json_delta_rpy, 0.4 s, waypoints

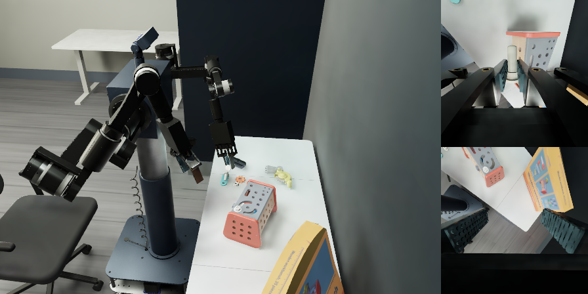R 303 -495 519, 32 -2 -95, 60 -77 22, 84. L 387 -71 246, 27 -30 -92, 88 -30 36, 16. Camera 478 -1311 1198, -9 82 -56, 99 11 0

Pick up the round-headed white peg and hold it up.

{"right": {"position": {"x": 85.4, "y": 101.6, "z": -62.8}, "rotation": {"roll": 0.8, "pitch": 0.8, "yaw": 8.6}}, "left": {"grip": 0.11}}
